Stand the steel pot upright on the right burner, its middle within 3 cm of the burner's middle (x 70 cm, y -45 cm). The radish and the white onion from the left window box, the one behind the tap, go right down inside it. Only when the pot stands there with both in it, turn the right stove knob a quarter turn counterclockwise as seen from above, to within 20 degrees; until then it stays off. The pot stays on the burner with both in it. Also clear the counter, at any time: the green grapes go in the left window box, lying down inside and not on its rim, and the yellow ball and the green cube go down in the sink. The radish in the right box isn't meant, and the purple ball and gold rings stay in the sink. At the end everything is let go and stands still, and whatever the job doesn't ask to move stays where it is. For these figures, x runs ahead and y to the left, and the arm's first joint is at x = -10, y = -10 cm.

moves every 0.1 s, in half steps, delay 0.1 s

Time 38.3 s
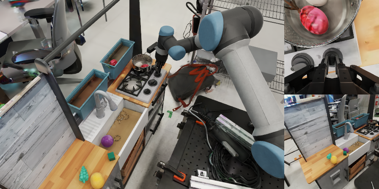C551 R525737490490600500549504587014

R499498502511398501500
R499498502509408500500
R500498500507418499500
R501498503505444499500
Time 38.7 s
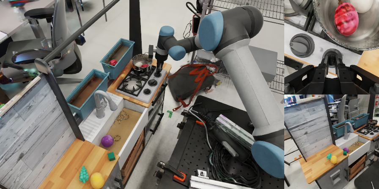C551 R525737490490599500492499600014

R501498503504462500500
R499498502503484499500
R500498500502492501500
hold
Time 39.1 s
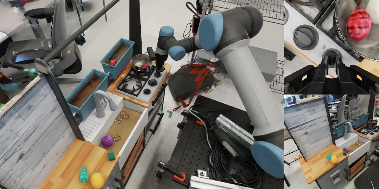C551 R525737490490600501475497597014

hold
R501496503500500500511
R501496503500500500511
R499496502500500500510
